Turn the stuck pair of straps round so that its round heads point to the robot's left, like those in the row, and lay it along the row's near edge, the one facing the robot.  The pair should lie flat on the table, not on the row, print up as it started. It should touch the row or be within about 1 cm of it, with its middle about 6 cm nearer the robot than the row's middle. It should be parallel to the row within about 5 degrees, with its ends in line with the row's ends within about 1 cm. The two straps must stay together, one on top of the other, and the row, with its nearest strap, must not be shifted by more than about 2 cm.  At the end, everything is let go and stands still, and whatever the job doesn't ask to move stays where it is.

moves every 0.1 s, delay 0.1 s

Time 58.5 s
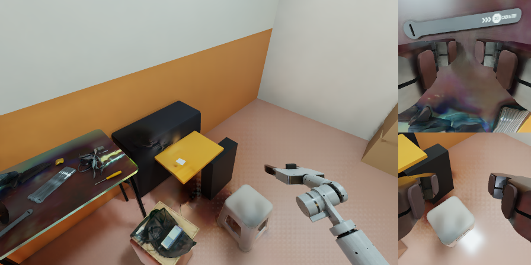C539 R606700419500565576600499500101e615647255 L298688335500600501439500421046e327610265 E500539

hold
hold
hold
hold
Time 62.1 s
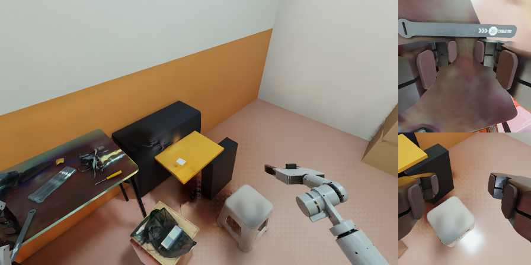C539 R606700419500565576600499500101e615647255 L322690324499600500526500403048e355632271 E500539

L504500501500497499500
L503500501
L503500500500498500500
L502500500e511502507
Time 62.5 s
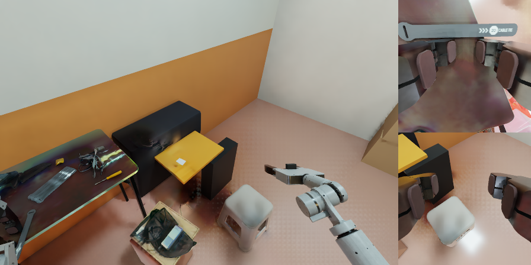C539 R606700419500565576600499500101e615647255 L323691323500600499529499404044e358632273 E500539

L503500500500498500500e513502509
L504500502
L503500501500498500500
L502499500
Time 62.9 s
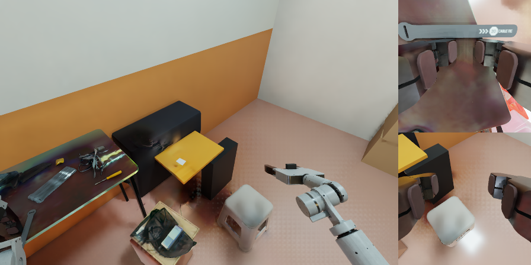C539 R606700419500565576600499500101e615647255 L324691324500600499532499405043e361633275 E500539

L503500501500498500505
L503500501500497500500e512501507
L503500501e513501509
L503500502501499500506
